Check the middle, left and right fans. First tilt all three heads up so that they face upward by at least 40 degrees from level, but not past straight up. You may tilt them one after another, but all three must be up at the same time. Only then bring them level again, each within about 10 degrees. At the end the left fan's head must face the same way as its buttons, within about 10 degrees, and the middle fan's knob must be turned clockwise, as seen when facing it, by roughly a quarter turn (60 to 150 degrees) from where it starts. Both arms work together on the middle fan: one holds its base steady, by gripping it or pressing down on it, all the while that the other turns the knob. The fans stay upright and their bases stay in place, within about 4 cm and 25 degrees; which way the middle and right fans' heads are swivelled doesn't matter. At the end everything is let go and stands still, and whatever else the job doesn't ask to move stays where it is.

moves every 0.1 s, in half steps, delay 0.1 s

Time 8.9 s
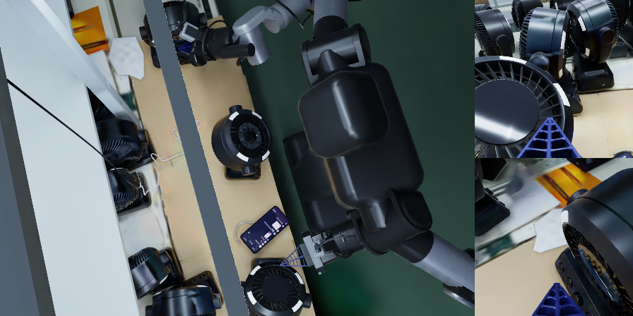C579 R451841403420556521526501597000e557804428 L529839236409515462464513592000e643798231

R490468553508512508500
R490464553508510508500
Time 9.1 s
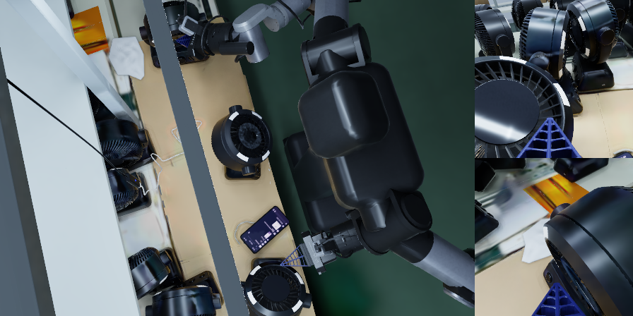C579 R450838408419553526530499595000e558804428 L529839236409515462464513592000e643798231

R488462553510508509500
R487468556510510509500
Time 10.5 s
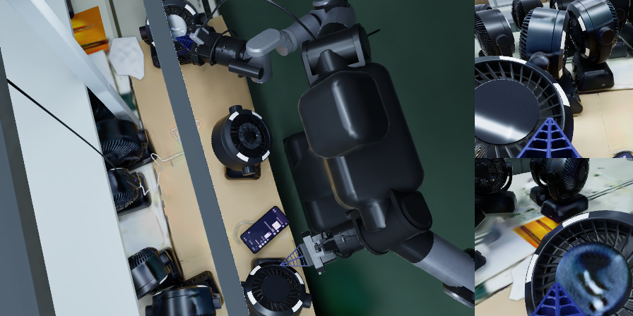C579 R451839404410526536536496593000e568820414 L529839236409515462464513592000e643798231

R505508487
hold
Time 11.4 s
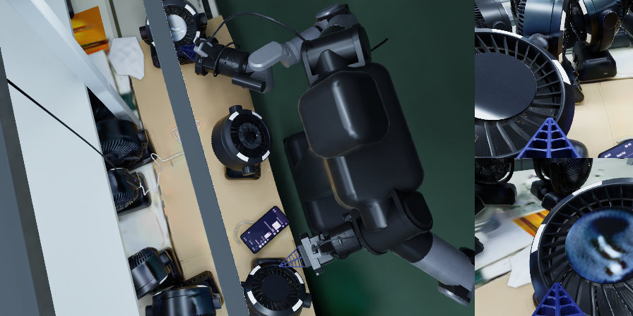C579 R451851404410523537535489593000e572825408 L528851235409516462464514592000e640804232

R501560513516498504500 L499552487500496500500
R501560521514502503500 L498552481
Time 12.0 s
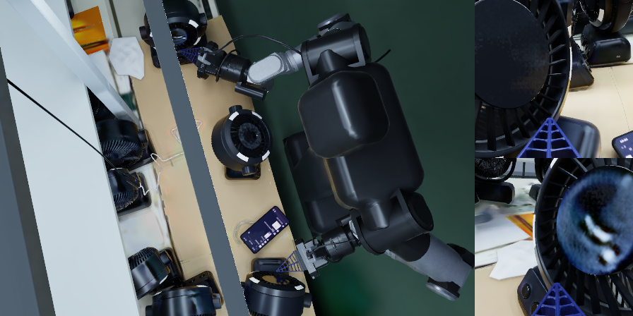C579 R450865409408513536533480592000e573828403 L528865229411516457459513590000e636812234

R498512518 L498512483
R500504510 L500504492
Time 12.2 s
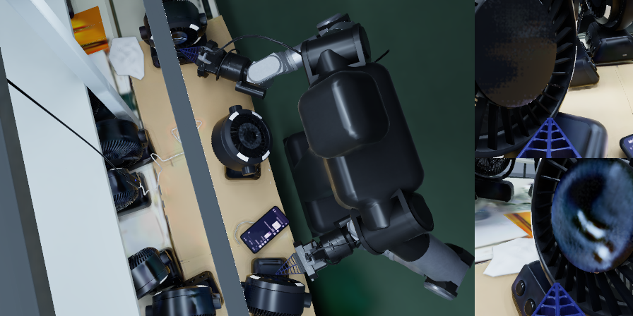C579 R450867411407512536533479592000e572828403 L527867228411515457458513590000e635813234

R516490491501494502500 L510488502501498502500
R534484477501488504500 L518478510505498503500
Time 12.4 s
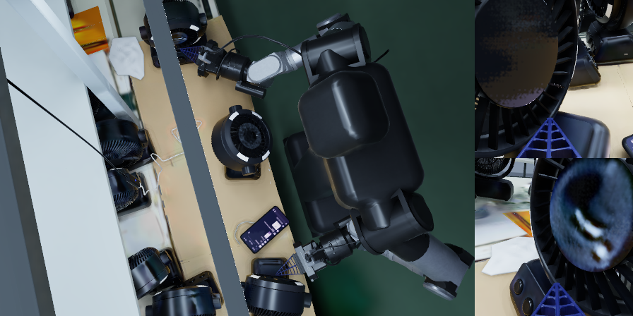C579 R451866410407511535532479592000e574827403 L528866228411515456458512590000e636812234

R563476451499478504500 L532462520510504502500
R579464434499472504500 L544448523514508501500
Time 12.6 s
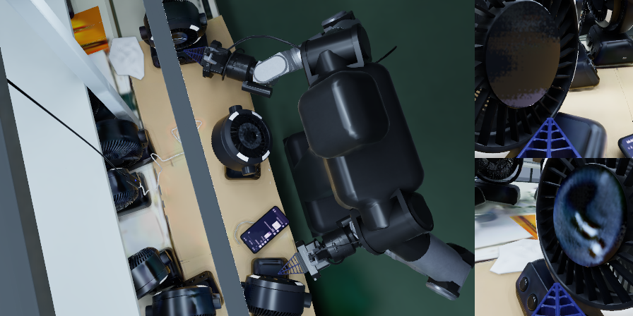C579 R457864406404509528525480595000e580823405 L531862230411515458459509591000e638808233

R591462429500470502500 L547446519515512499500e518416449
R591460425500468500500 L543448516513514497500e506410440
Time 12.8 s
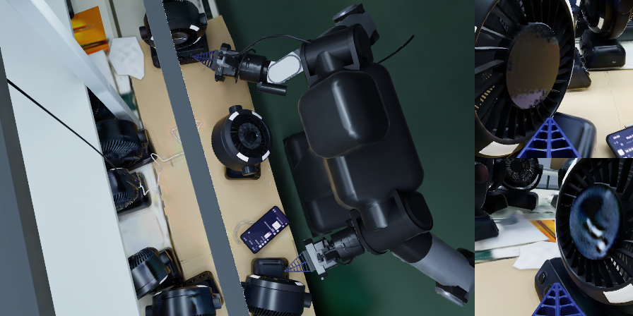C579 R466859398402507517515480597000e587816408 L536856232409518462462504593000e640799228

R591460425499468498500 L532462512509510496500
R591458425499468498500 L523474507507506496500
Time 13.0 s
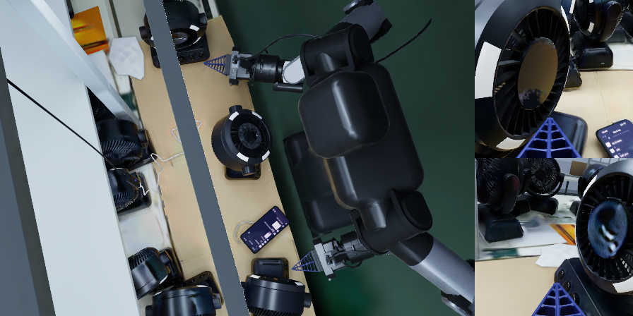C579 R475855390400508505503480598000e592807412 L540852233408520467467501594000e640792223

R591458425499468496500 L512486503
R592460423497468493500 L502494499
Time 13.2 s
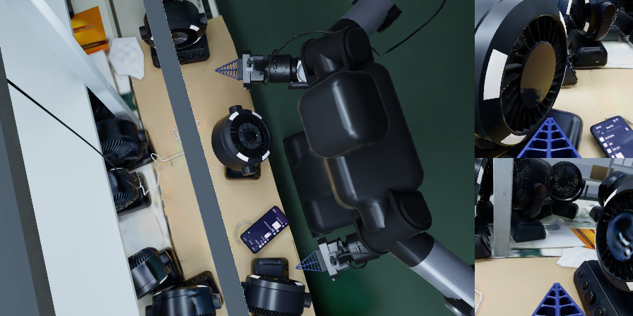C579 R484850382401509493492480598000e595797417 L541851234408522469468500595000e640789221

R588460420496468491500 L499498498
R587464420496468489500
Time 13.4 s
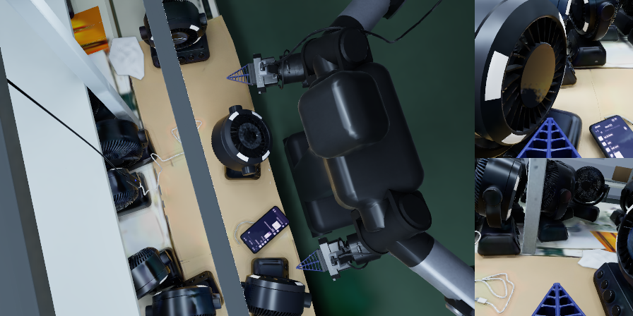C579 R494846374402511481479482596000e594788421 L541851234408522469468500595000e640788221

R584466415496466489500
R580470412496466489500
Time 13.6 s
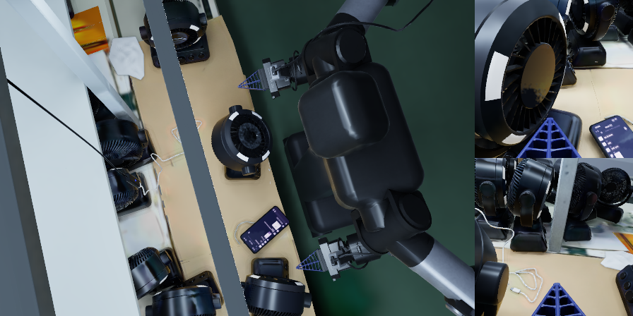C579 R502842365406515469467484593000e592780424 L541851234408522469468500595000e640788221

R576480405495464486500
R570488401495462486500
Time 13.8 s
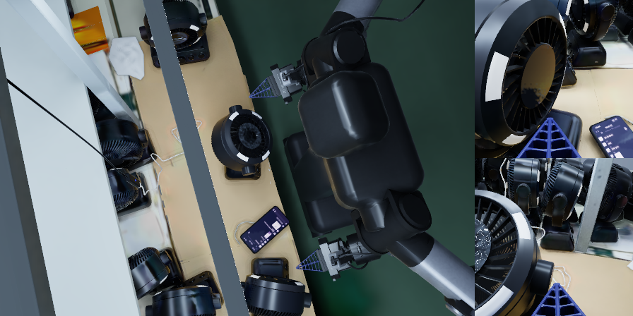C579 R510840355412518457454487588000e589775427 L541850234408522469468500595000e640788221

R562494402495462486500
R555498404493464488500
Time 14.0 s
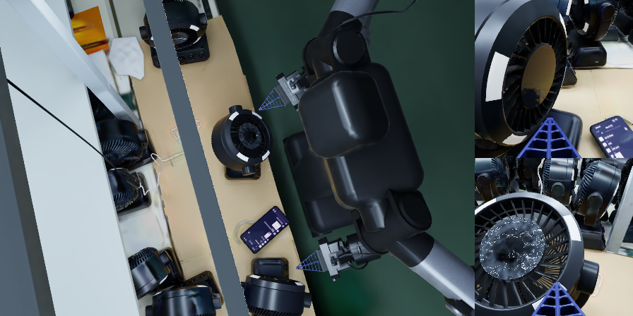C579 R517840345420522445442491581000e586774429 L541850233408522469468500595000e640788221

R539498431494474492500
R525500456497482495500
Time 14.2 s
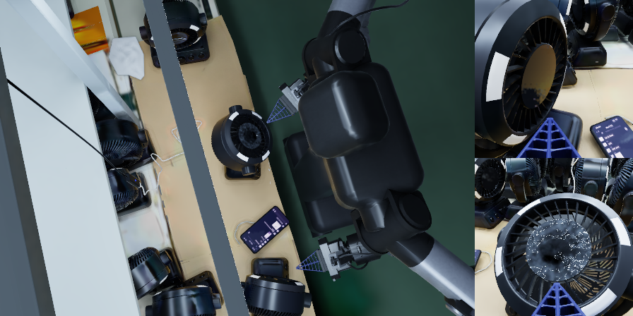C579 R522840337426523436434495575000e583775430 L541850233408522469468500595000e640788221

R511498480500492498500
R501498494
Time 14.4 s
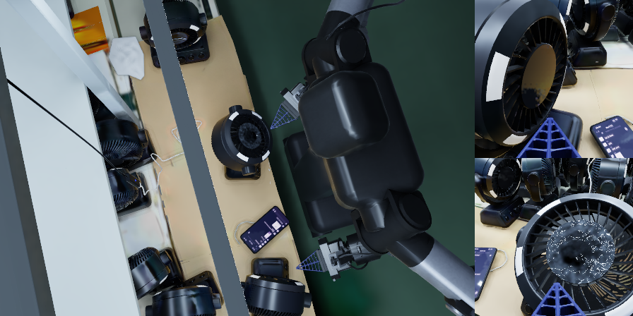C579 R523840335429523433431495572000e583776430 L541850233408522469468500595000e640788221

hold
hold
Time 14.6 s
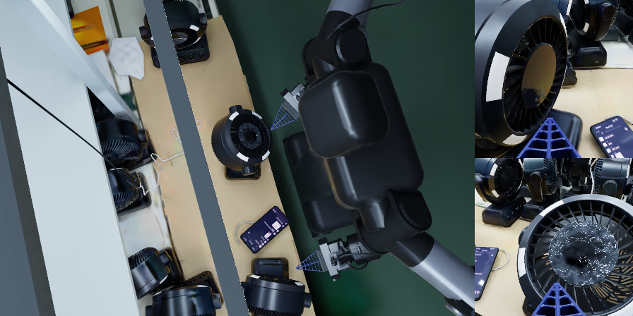C579 R523840335429524434431495572000e583776430 L541850233408522469468500595000e640788221

hold
R497520497505494505500 L505500479498498501500
R493542496510490511500 L510502459497496505500
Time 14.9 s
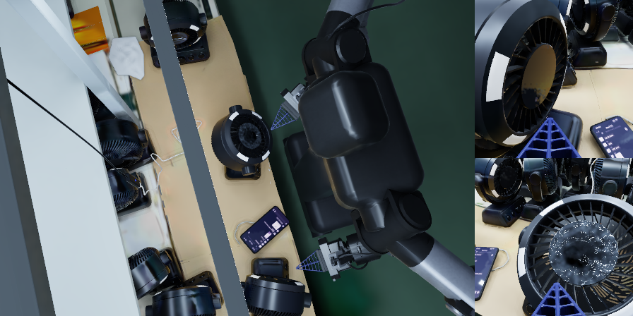C579 R523841334430523433430494571000e582777430 L541850232408521468467500594000e640788220

R492554498515488514500 L516504448495498505500
R494554499517488514500 L520502449495500505500
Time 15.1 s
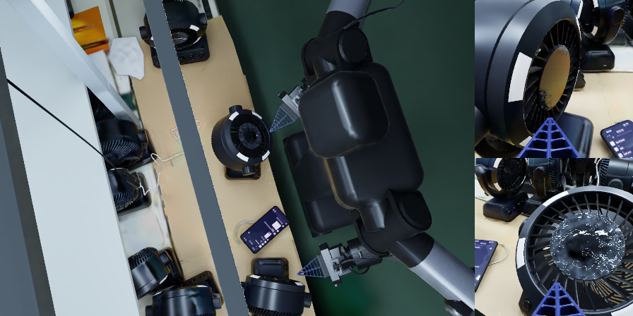C579 R522847334432524431427487568000e582781430 L543851226408518466466500594000e639787219

R494554501521484517500 L519500447493504504500
R494554501524480520500 L518502442493506504500
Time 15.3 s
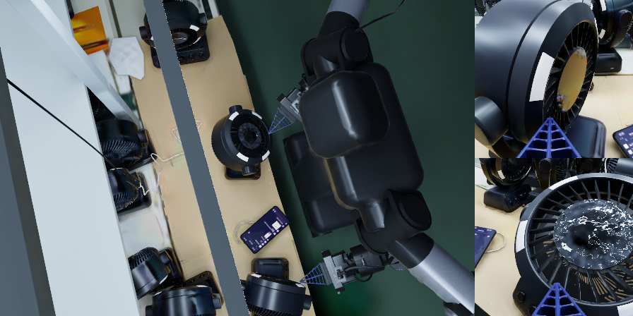C579 R522852334434525429425478562000e581785429 L545850221407516467466501594000e637784216

R486554499524480522500 L507502442493508504500
R478552497524480522500 L499502442493510503500
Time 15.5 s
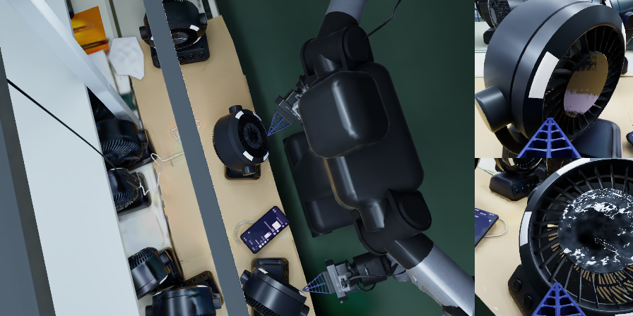C579 R521858333438526426423467554000e579789429 L546851215406514468468502595000e635782213

R470546497524482520500 L487500442493510504500
R466540496524482520500 L480500444493510504500
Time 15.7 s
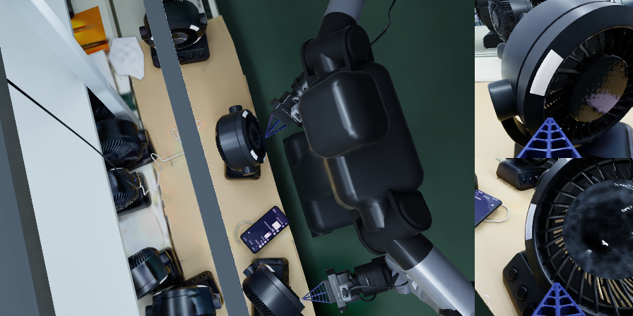C579 R519863333441529424422457545000e577792429 L545851209405512471472503596000e632781210

R472526498517486514500 L471500450493510504500
R478514499512492511500 L466500453495512503500
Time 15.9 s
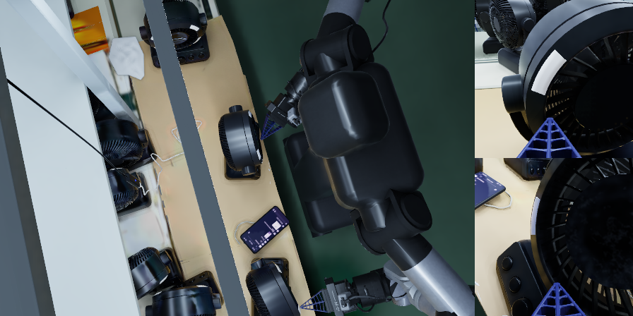C579 R516866332444531423422450537000e576794428 L542851203404509474475505597000e629780207

R488506499505496505500 L471498466497510503500
R492500500 L478498480496506501500
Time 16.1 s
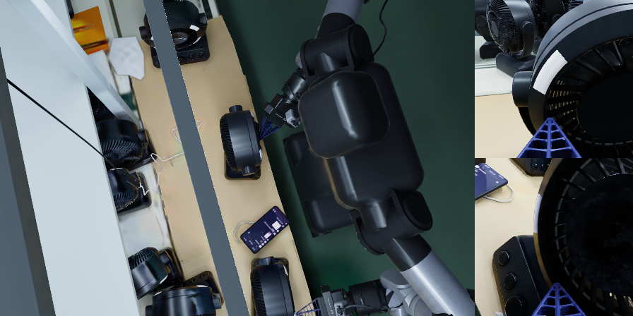C579 R515867332444531423422448535000e575795428 L539850199403508478478505597000e627780206

R498504500507496506500 L489502493
R500508498512490509500 L497500497
